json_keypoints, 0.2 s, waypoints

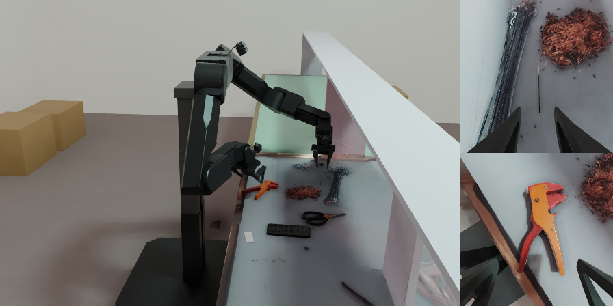R 262 -58 79, 26 42 -87, 84 -55 -1, 95. L 565 117 73, -4 -57 -82, -100 7 0, 40. Base. Camera 339 -1732 798, -9 93 -34, 99 10 0
{"right": {"points": [230.4, -109.0, 183.3, 213.5, -27.0, 79.9, 309.9, -89.7, 78.3]}, "left": {"points": [569.2, 185.3, 171.3, 534.8, 119.3, 72.5, 594.3, 115.3, 72.5]}, "base": [0.0, 0.0, 0.000]}

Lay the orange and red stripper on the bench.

{"right": {"points": [232.0, -109.3, 183.7, 214.9, -27.0, 80.3, 312.3, -90.5, 79.0]}, "left": {"points": [569.2, 185.2, 171.2, 534.6, 119.2, 72.5, 594.5, 115.2, 72.4]}, "base": [0.0, 0.1, 0.000]}
